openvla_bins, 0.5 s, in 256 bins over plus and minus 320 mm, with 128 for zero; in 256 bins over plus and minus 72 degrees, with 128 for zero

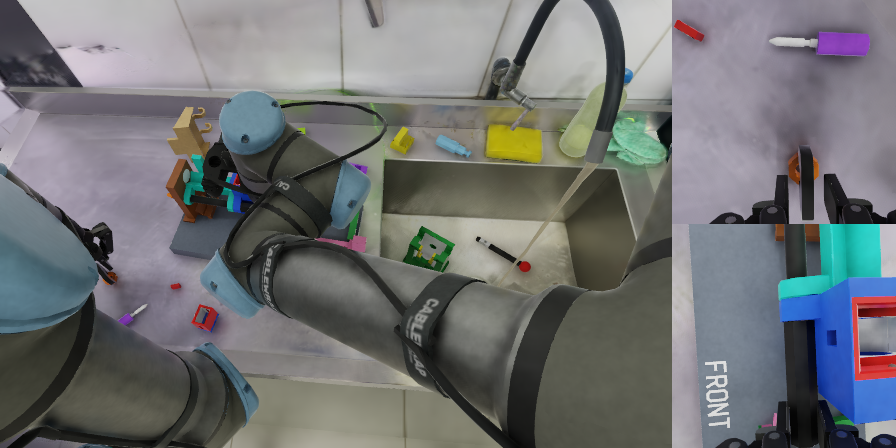R -111 -25 786, -6 30 95, 20 -93 30, 21. L -447 86 800, 4 48 87, -70 64 -32, 26. Camera 1020, -4 -48 -88

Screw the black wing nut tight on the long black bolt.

128 128 128 128 128 128 0 128 130 131 128 128 128 69
